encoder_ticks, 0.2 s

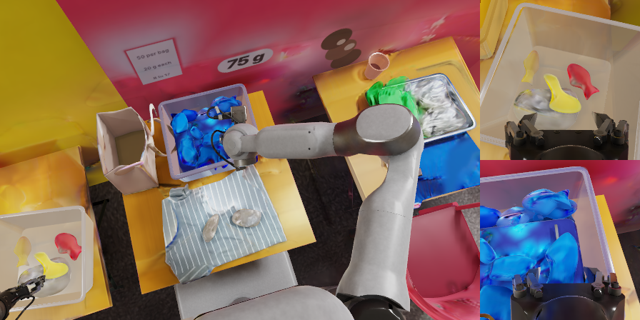R joints -152 -58 88 92 146 -3 52, 563 -137 159, 41 -5 -91, -15 -99 -1, 69. L joints -6 17 76 -104 -91 31 -1, 284 565 169, 34 2 -94, 11 -99 2, 85. Camera 141 -29 1256, 29 -8 -95, -27 -96 0
317,1386,3046,3092,3712,2016,2634,69,1979,2237,2912,870,1011,2399,2034,85

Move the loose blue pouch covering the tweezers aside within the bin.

307,1380,3045,3078,3708,2016,2626,29,2047,2273,2819,837,999,2412,2047,85
